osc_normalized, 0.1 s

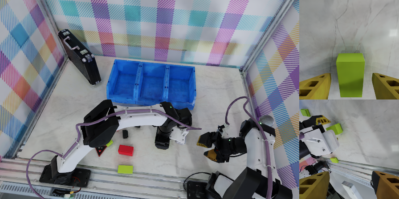R 141 -249 128, 10 67 -73, -39 -65 -65, 57. L 203 -91 29, 1 0 -100, -100 9 -1, 56. Camera -128 -44 833, 57 4 -82, 10 -99 2

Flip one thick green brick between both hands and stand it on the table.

[0.000, 0.000, 0.000, 0.000, 0.000, 0.000, -0.19, -0.003, -0.002, -0.001, 0.000, 0.000, 0.000, -0.17]
